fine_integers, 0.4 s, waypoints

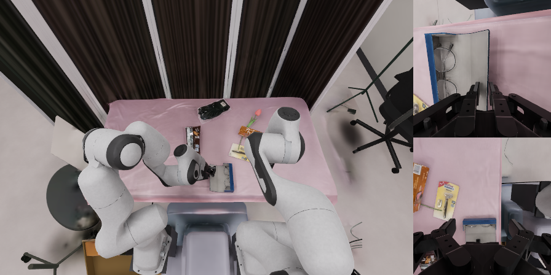R 327 -258 309, 0 0 -100, -100 -1 0, 85. L 342 -19 34, 2 -42 -91, -7 90 -43, 15. Camera -91 -20 1162, 51 3 -86, 5 -100 0
32709,-25775,30885,22272,-22077,19,8496,34210,-1924,3411,-1107,30605,-6838,1544

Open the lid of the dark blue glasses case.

32704,-25773,30880,22272,-22075,17,8497,34390,-2078,4668,-1506,30941,-5006,1695
